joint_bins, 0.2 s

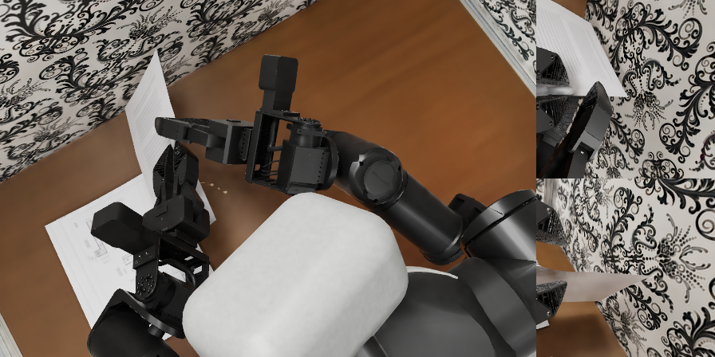R joints 3 -14 18 -135 -90 29 -57, 438 -9 249, 73 45 -52, -13 -65 -75, 40. L joints 12 22 -25 -145 61 34 45, 395 6 255, 82 -40 -40, -18 -85 50, 9. Camera 105 20 1130, 20 -12 -97, -53 -85 0

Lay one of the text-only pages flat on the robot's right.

124 122 133 131 127 121 131 48 128 128 128 128 128 128 128 0
